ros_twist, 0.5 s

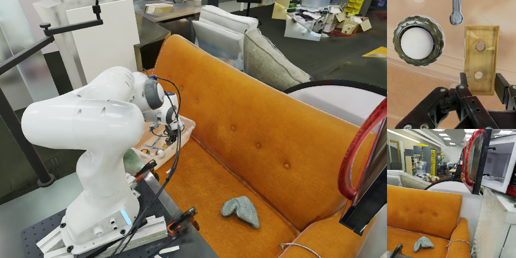R 476 453 35, -3 -7 -100, 82 57 -6, 39. Camera -60 -482 1030, 46 63 -63, 81 -59 0

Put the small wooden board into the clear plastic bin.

twist: {linear: {x: 0.000, y: 0.002, z: 0.001}, angular: {x: 0.00, y: 0.00, z: 0.00}}
gripper: {position: 0.000}
